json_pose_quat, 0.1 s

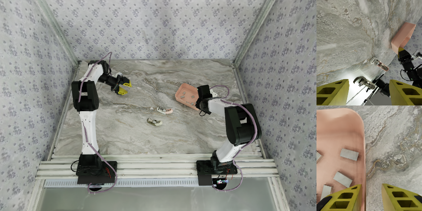R 354 -285 34, 46 -18 -87, -53 -84 -10, 22. L 448 173 87, -10 -82 -57, 35 -57 75, 45. Camera -172 -6 948, 50 0 -86, -1 -100 0
{"right": {"position": [0.354, -0.285, 0.034], "rotation": [0.022, 0.925, -0.280, 0.257], "gripper": 0.022}, "left": {"position": [0.448, 0.173, 0.087], "rotation": [0.446, 0.876, 0.136, -0.125], "gripper": 0.045}}

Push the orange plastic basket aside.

{"right": {"position": [0.362, -0.282, 0.048], "rotation": [0.009, 0.921, -0.282, 0.268]}, "left": {"rotation": [0.446, 0.876, 0.136, -0.126]}}
